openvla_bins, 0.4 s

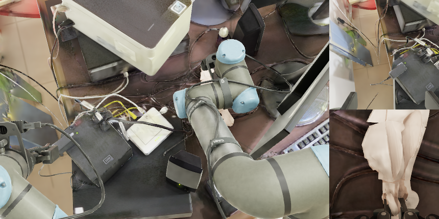R 184 -19 1532, 2 43 90, 92 -35 15, 13. L -310 93 1066, -5 -14 99, 99 -11 4, 88. Camera 1461, 0 -34 -94

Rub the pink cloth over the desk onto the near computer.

121 123 130 132 98 55 1 128 128 128 128 128 128 255
